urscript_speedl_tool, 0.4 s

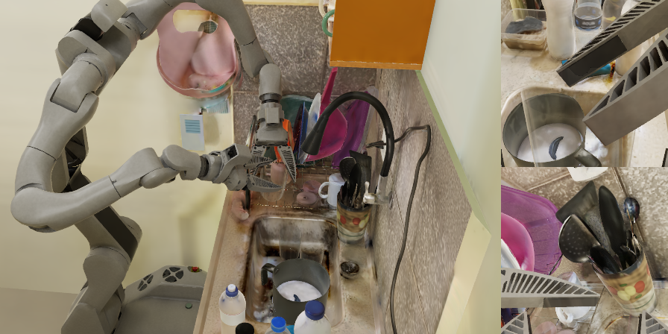R 63 832 1176, 78 43 46, 28 43 -86, 80. L 66 876 1212, 1 64 -77, -100 0 -2, 119. Camera 1246, 0 56 83, 100 0 0

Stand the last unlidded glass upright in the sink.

speedl(in_tool([-0.069, 0.095, 0.025, -0.19, -0.04, -0.09]), a=5) # right
rq_move(172) # right
speedl(in_tool([0.043, 0.004, -0.169, 0.00, 0.00, 0.00]), a=5) # left
rq_move(2) # left
